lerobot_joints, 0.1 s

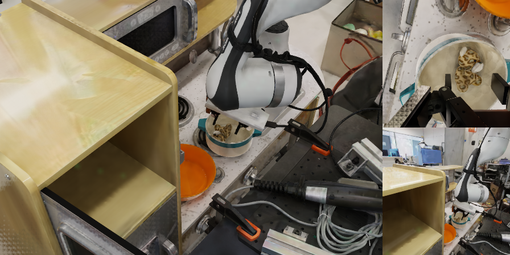R joints -20 51 9 -125 20 189 32, 538 -112 152, 24 3 -97, 89 39 23, 56. Camera 34 556 991, 48 -51 -71, -73 -68 0
{"j1.pos": -19.5, "j2.pos": 50.5, "j3.pos": 9.0, "j4.pos": -125.0, "j5.pos": 20.0, "j6.pos": 189.3, "j7.pos": 32.1, "grip.pos": 63}

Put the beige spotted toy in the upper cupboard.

{"j1.pos": -18.9, "j2.pos": 55.6, "j3.pos": 8.8, "j4.pos": -120.6, "j5.pos": 20.4, "j6.pos": 191.5, "j7.pos": 32.9, "grip.pos": 63}
